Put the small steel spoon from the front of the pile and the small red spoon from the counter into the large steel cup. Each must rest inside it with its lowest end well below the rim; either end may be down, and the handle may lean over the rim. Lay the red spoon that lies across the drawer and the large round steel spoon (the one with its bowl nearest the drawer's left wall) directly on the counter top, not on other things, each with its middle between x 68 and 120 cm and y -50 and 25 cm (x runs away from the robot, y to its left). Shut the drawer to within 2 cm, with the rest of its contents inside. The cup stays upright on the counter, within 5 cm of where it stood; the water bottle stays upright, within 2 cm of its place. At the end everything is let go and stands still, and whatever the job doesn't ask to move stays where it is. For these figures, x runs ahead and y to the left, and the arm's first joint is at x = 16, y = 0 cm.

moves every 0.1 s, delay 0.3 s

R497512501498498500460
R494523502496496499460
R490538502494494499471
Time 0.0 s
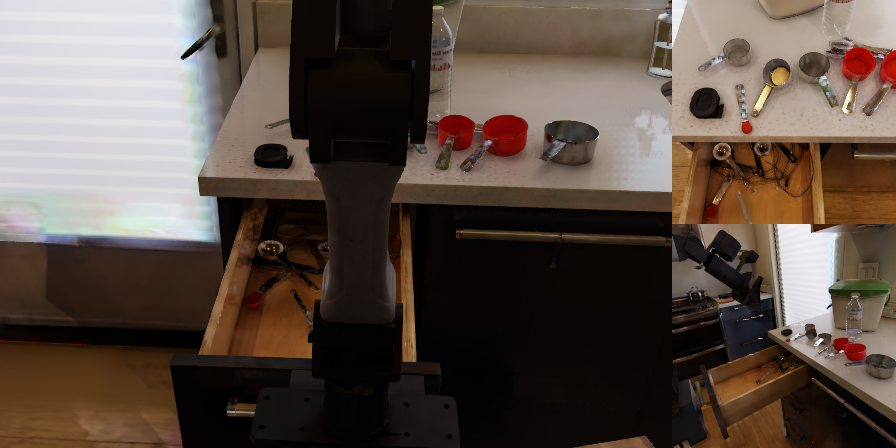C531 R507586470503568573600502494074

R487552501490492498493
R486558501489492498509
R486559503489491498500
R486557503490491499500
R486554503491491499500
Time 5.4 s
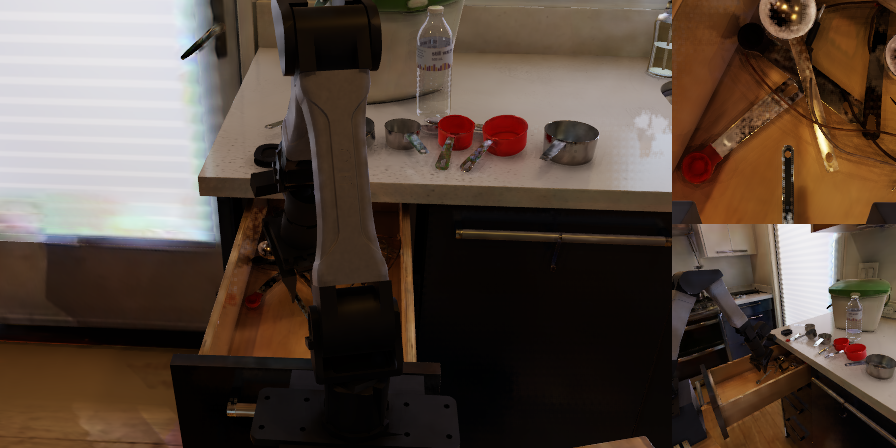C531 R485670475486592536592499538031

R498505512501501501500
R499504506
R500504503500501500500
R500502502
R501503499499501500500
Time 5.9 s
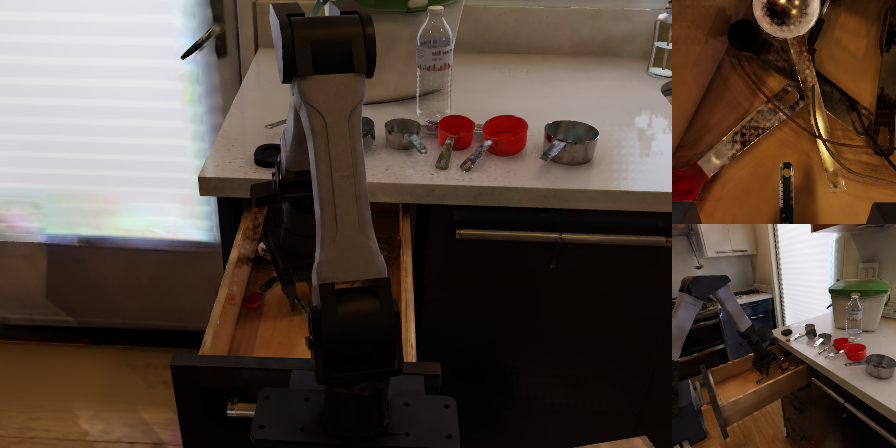C531 R485675477486593535592500538031

R501505496
R502506494498501500500
R502507491
R502507491
R502507491
R502507491497500500500
R502507491496500500500
R502507490496500500500
R502507490496500500500
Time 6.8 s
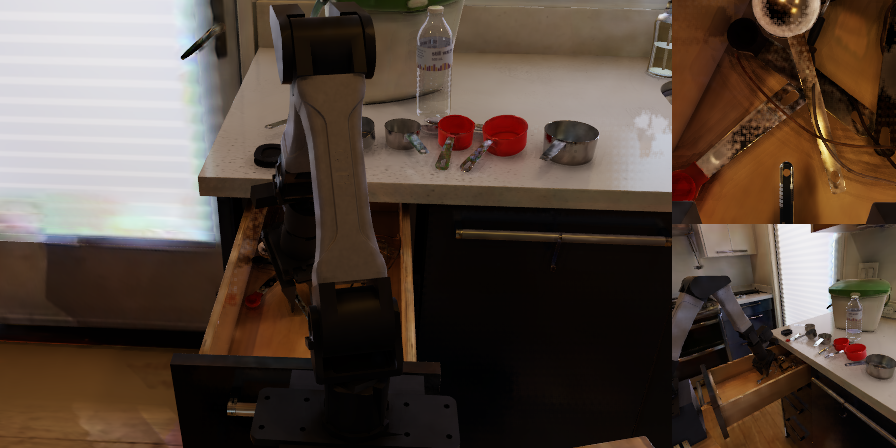C531 R485675477486592536592499538031

R502507490496500500500
R502507490496500500500
R502507490496501500500
R502507490496500500500
R502507490496500500500
R502507490496500500500
R502507490496500500500
R502507490496500500500
R502507490496500500495
R502507490496500500495
R502507491496501499492
R503507491496501499492
R503507491496501499495
R503507491496501499492
R503506491496501499492
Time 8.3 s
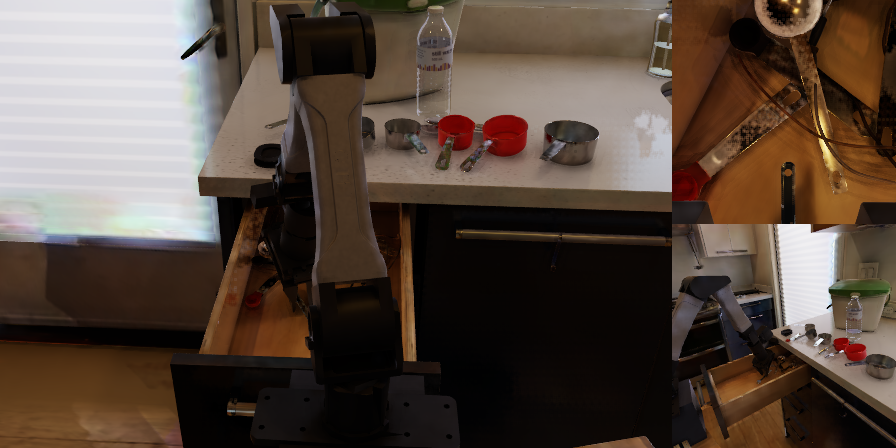C531 R485675477485592536592500539022

R502506491496501499495
R502506491496500499495
R502506491496500499495
R502506491497500499495
R502506491497501499495
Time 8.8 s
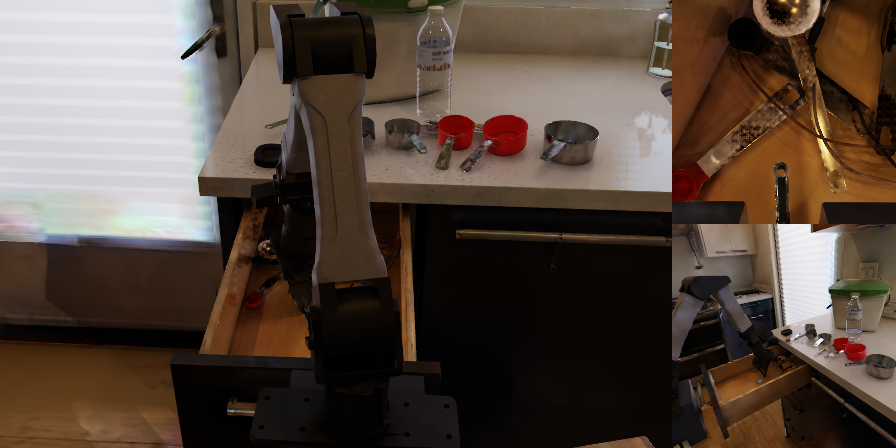C531 R485675477485592536592500538008

R502506491497501499495
R502496493500501499506
R501487495503501500500
R502470494506501500500
R502454494508500501500
R503433502509501501500
R502415520513502501500
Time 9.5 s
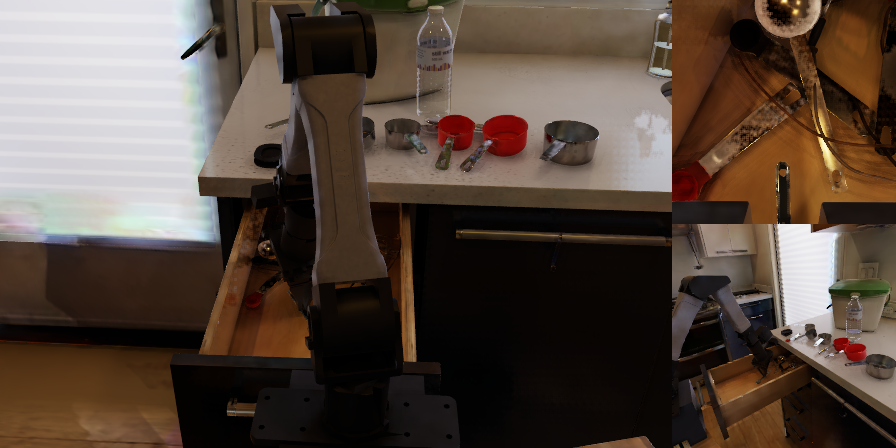C531 R485675476485592537592500538007

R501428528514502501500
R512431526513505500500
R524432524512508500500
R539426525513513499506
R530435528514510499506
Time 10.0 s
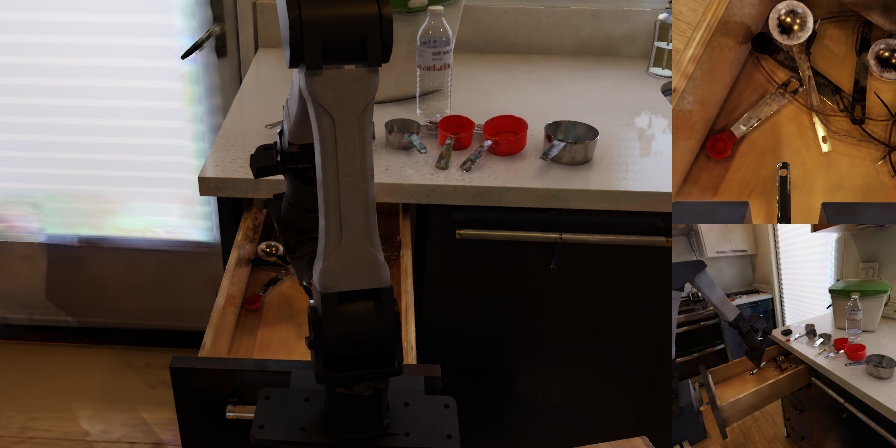C531 R486658471484591539592500538006

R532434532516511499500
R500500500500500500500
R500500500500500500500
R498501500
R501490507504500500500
